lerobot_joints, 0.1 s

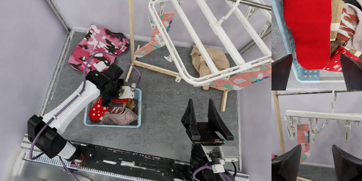R joints 40 44 34 46 26 -18, 266 -183 422, 84 15 53, 17 -99 1, 57. L joints -25 105 88 -67 8 56, 312 161 110, 1 -18 -98, -99 -14 1, 85. Camera 149 0 858, 28 5 -96, 17 -99 0
{"right_j1.pos": 40.1, "right_j2.pos": 44.2, "right_j3.pos": 34.3, "right_j4.pos": 45.8, "right_j5.pos": 26.2, "right_j6.pos": -18.2, "right_grip.pos": 67, "left_j1.pos": -25.1, "left_j2.pos": 105.2, "left_j3.pos": 87.7, "left_j4.pos": -67.3, "left_j5.pos": 8.3, "left_j6.pos": 56.5, "left_grip.pos": 98}

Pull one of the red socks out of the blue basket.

{"right_j1.pos": 40.1, "right_j2.pos": 44.2, "right_j3.pos": 34.3, "right_j4.pos": 45.8, "right_j5.pos": 26.2, "right_j6.pos": -18.2, "right_grip.pos": 67, "left_j1.pos": -25.2, "left_j2.pos": 106.3, "left_j3.pos": 87.2, "left_j4.pos": -66.7, "left_j5.pos": 8.1, "left_j6.pos": 56.6, "left_grip.pos": 99}
